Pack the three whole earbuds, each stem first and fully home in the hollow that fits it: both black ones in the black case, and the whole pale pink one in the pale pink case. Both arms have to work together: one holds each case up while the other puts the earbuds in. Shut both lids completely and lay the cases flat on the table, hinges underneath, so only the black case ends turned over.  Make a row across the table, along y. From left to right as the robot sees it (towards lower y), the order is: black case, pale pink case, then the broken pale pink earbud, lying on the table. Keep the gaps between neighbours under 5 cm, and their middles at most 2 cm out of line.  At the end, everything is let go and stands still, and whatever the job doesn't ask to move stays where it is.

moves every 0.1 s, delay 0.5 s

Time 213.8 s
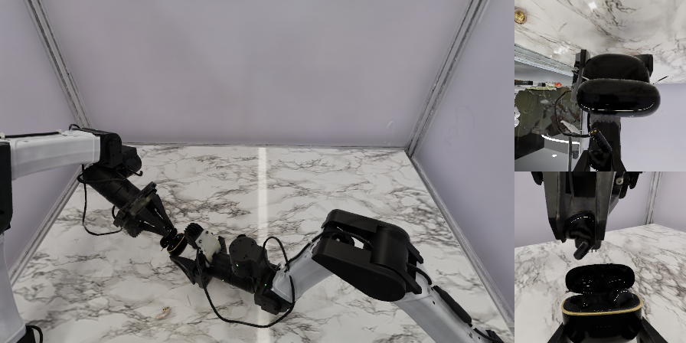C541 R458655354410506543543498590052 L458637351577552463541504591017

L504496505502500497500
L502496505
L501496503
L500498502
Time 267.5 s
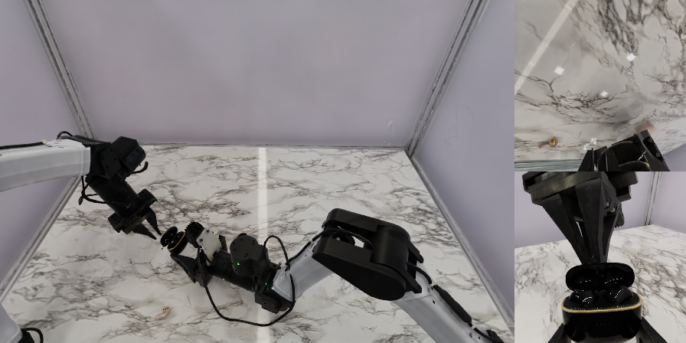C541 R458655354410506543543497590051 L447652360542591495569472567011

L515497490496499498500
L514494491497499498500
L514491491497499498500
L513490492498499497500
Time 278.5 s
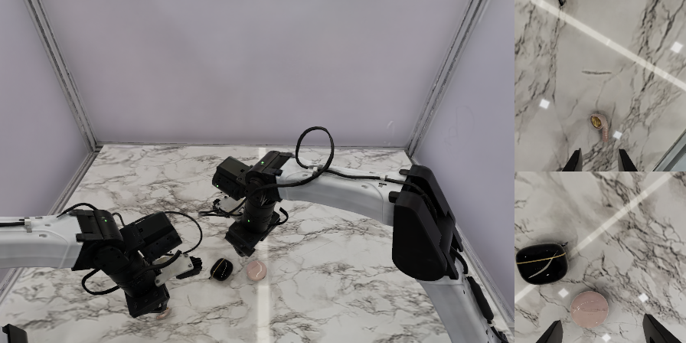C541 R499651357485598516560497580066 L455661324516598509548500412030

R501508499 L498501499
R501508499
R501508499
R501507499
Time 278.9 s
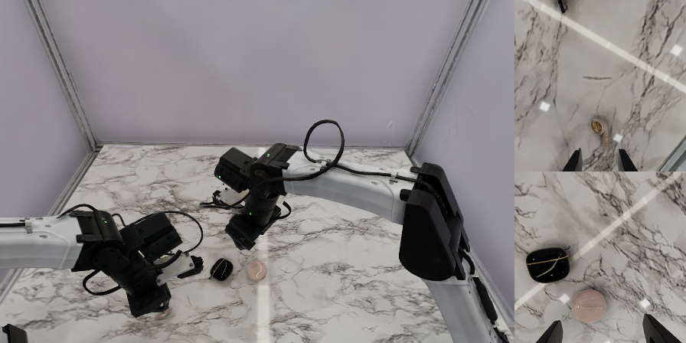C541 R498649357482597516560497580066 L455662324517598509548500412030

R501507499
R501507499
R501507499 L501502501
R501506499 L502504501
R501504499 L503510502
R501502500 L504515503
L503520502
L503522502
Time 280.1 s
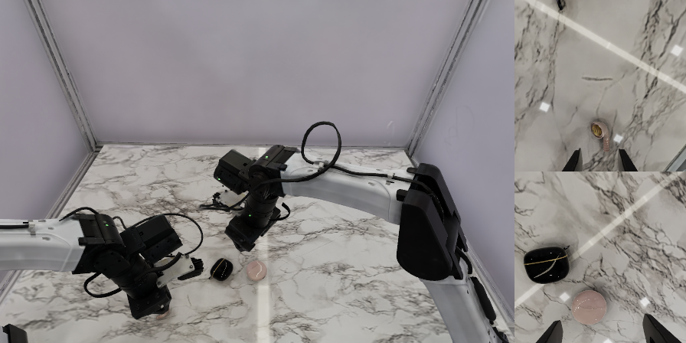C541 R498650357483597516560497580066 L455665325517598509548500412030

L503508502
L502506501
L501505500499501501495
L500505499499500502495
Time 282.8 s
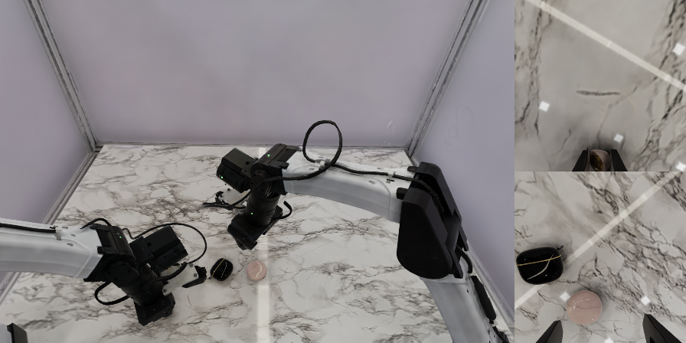C541 R501651360484598515562498578066 L457671325516598509548500412018

R526472529502509501500 L568489530500483502500
R520480520501507500500 L569488531501482502500
R516485515500505499500 L568487532501481503500
R510493508500503499500 L563489530501481504500
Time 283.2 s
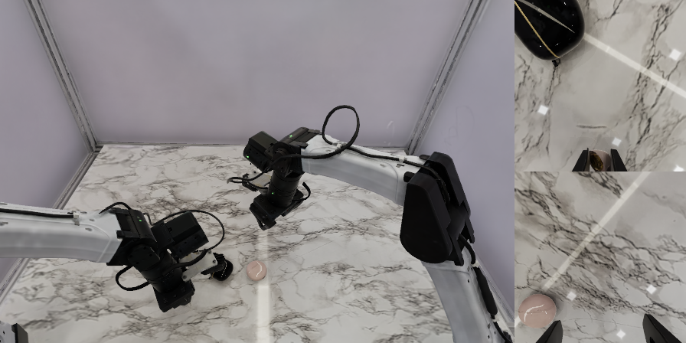C541 R516648375488598517575498566066 L472665331518598509551499414018

R505495503 L556491529500482504500
R501495500 L540497522500485505500
R500494499 L527501517499487506500
R499495500 L508506509499491507500
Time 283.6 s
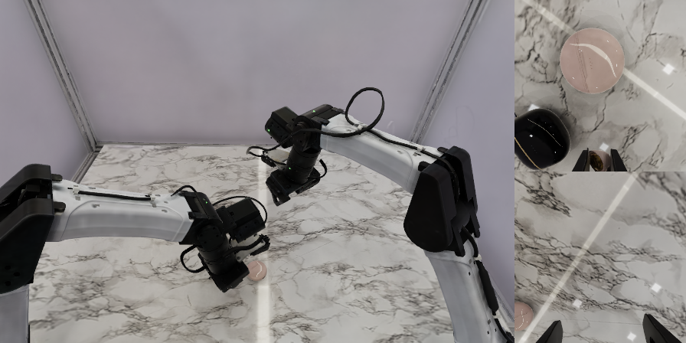C541 R523642384488597520581498559066 L498664340518598510561497421018

R499495500 L499508505500494507500
R499495500 L490509502500496506500
R499495501 L491506503502497504500
R499495501 L494503504503498502500
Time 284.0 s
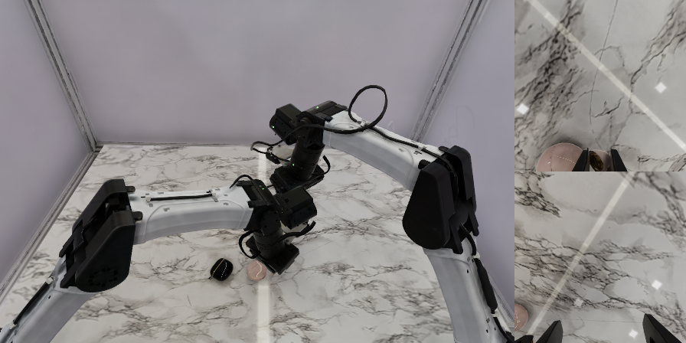C541 R525642385489597519582498558066 L520665349518598513571496430018

R499497501 L495504504503498502500
L496501504503498501500
L498498505503498500500
L498498505503499500500
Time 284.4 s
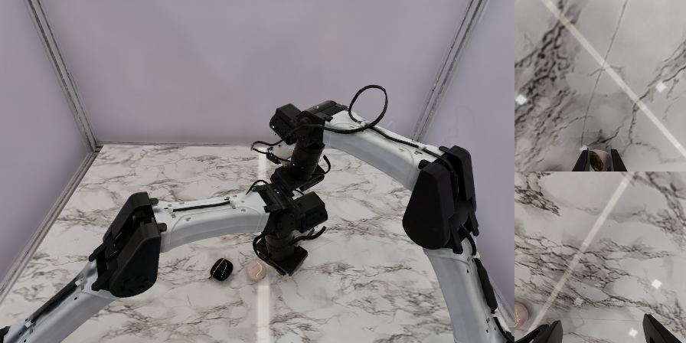C541 R525642385489598519582498558066 L521670349513599511574498433018

L498498505
L498498505
L497498505
L497498505
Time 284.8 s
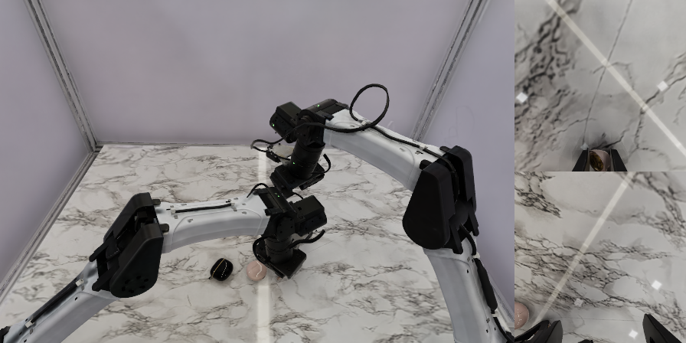C541 R525641385489597520582498558066 L520672349512599511574499433018

L497498505
L498498505
L497498504
L497498502
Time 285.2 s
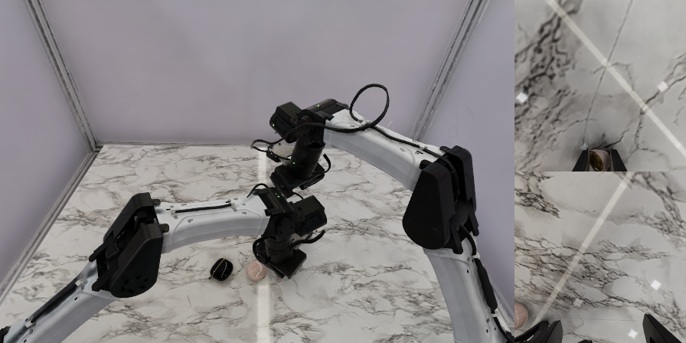C541 R525641385489597520582497558066 L520672349512599512574499433018

L498498501
L498498500
L498498500
L499498499
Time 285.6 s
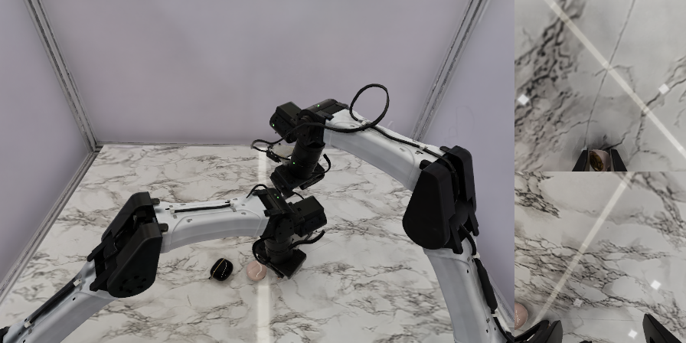C541 R525641385489597520582497558066 L520672350512598514574500433018

L499498498
L499498498
L499498498
L499498498
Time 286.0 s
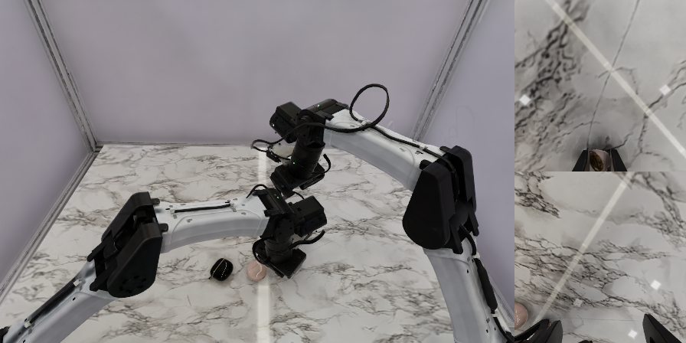C541 R525641385489597520582497558066 L520672350512598515575501433018

L499498498
L499498498
L500498499499500501514
L500498499499500500512
L501498499499500500509
L504499501
L504499501
L505500501
L503502500
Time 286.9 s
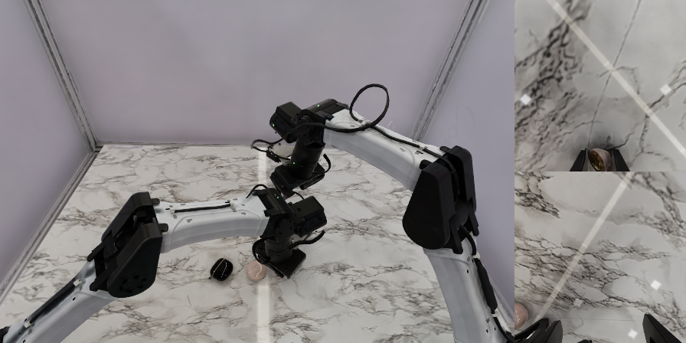C541 R525641385489597520582497558066 L519671350510599514575502433030

L502503500
L501500501
L501498501
L500491500
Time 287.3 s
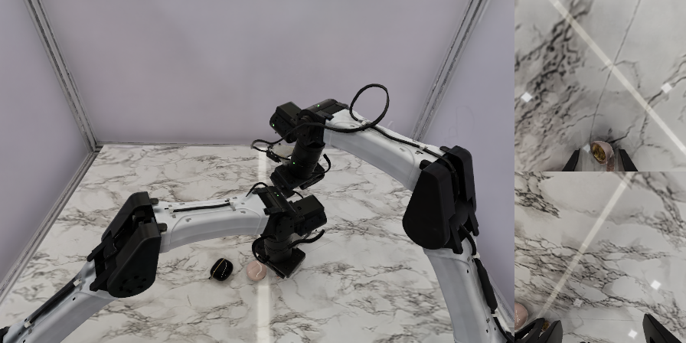C541 R525641385489597520582497558066 L519670350511598514575501433030

L498484499
L487479497500499501500
L478474497500498501500
L459469495500496501500
L446457496501494499500
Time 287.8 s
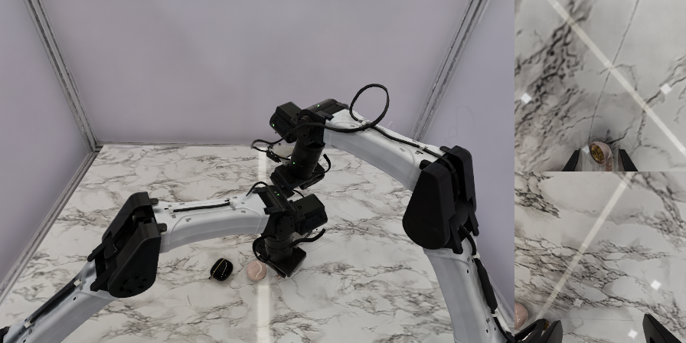C541 R525641385489597520582497558066 L520669350512598514575501433030

L441452499502492496500
L445452503504492493500
L453463504504493493500
L457473502503494495500
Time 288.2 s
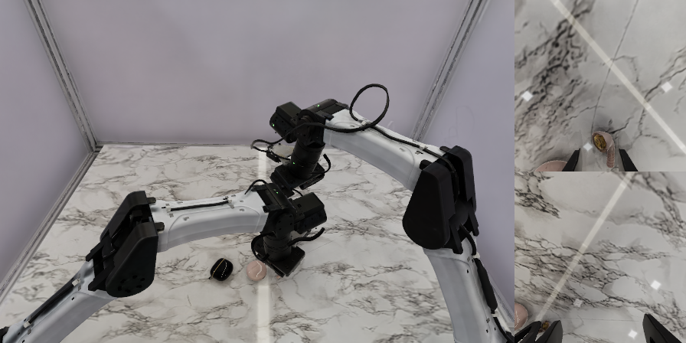C541 R525641385489597520582497558066 L515669348507599512575503433030

L469482501502495497500
L476487501502497497500
L487490501502498497500
L492493500502499498500
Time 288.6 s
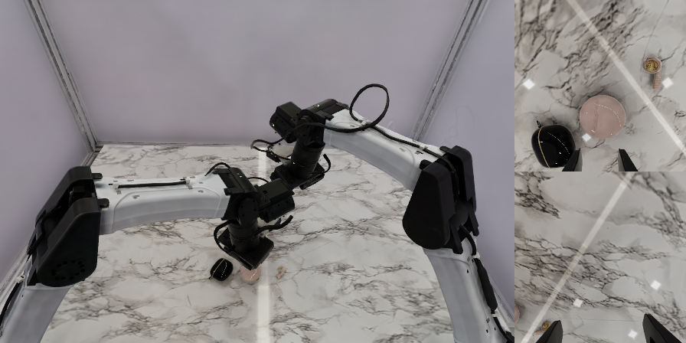C541 R525641385489597520582497558066 L496656347507599513579502439030

L496493501502499498500
L497494502502499498500
L497494501502499498500
L497493501502499497500
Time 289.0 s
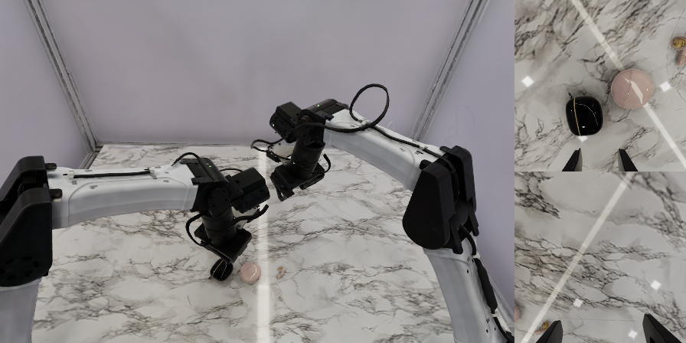C541 R525641385489597520582497558066 L488652347507599513582502442030

L497494501
L498494502
L500497502
hold
L500503500
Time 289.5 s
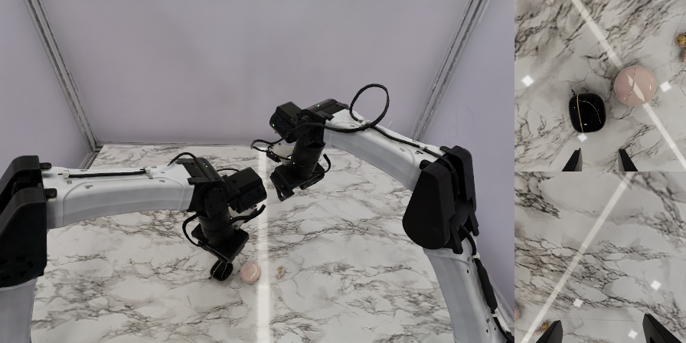C541 R525641385489597520582497558066 L487652346508599514582501442030

L499503500
L499502500
L500502500
hold
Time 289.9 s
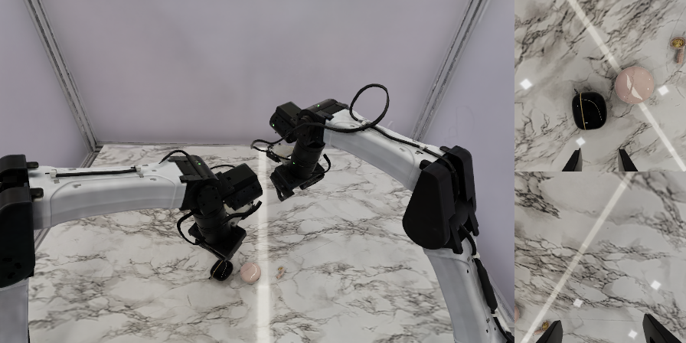C541 R525641385489597520582497558066 L487650347511598515582500443030

hold
hold
hold
hold
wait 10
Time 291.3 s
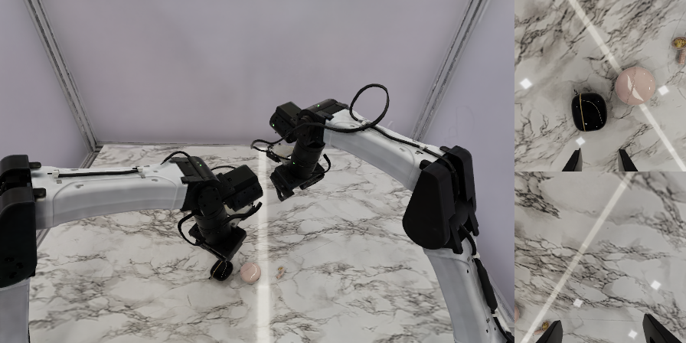C541 R525641385489597520582497558066 L487651347510598515582500443030

done
